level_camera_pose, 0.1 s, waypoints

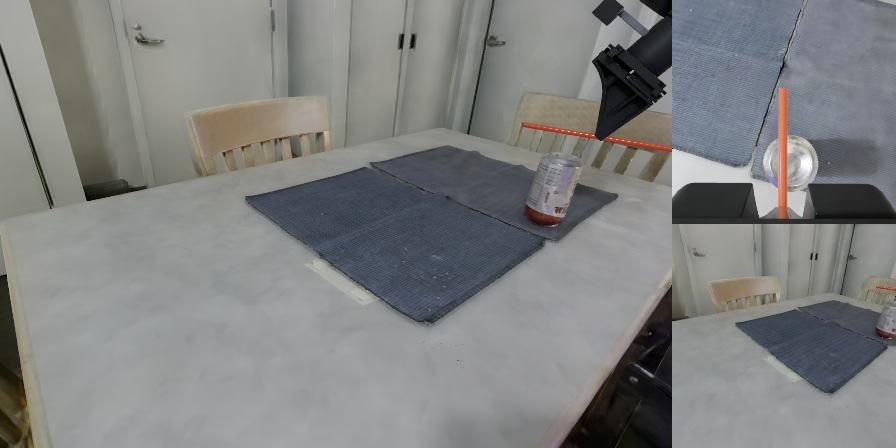R 421 134 589, -46 83 30, 55 1 83, 6. Camera 310, 2 47 88, 100 -4 0
R605534397454583530555501583006

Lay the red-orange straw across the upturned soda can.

R604534399454583531556500583000
